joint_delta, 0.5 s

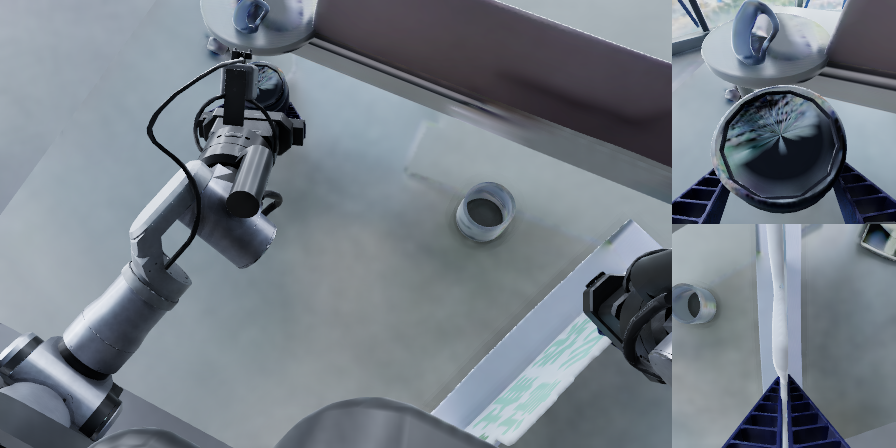R joints -68 -66 51 -121 -73 92 2, 368 -200 217, 25 -5 -97, -40 -92 -5, 6. L joints -11 23 -8 -108 -15 59 45, 508 334 136, 82 30 -50, 34 -94 0, 81. Camera 132 33 875, 32 15 -94, 43 -90 0

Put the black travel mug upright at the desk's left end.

R500500500500500500500494 L496485561531447546450459
